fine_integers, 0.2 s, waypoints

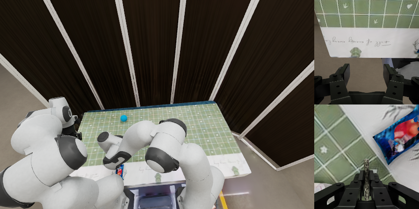R 266 266 63, 0 0 -100, -84 54 0, 7. L 284 511 248, -47 -3 -88, 7 -100 0, 50. Camera -80 -44 1064, 65 0 -76, -2 -100 -2
26604,26565,6260,14988,-27565,35,677,28400,51110,24830,30271,1016,-7602,4982

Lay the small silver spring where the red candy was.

28033,25687,7568,14998,-27547,9,20,28404,51102,24833,30276,1014,-7597,4981
